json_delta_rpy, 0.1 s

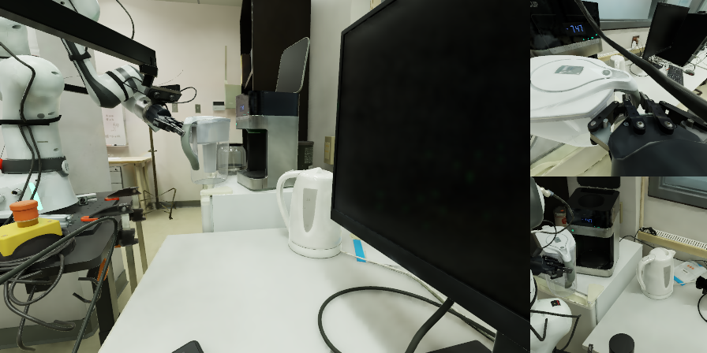R 388 69 212, 61 -66 -44, -71 -70 5, 27. Camera 364 -817 221, 34 92 -19, 94 -34 0

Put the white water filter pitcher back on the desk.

{"arm": {"position": {"x": -11.3, "y": -6.4, "z": 2.0}, "rotation": {"roll": -0.2, "pitch": -0.1, "yaw": -3.2}, "grip": 0.00}}
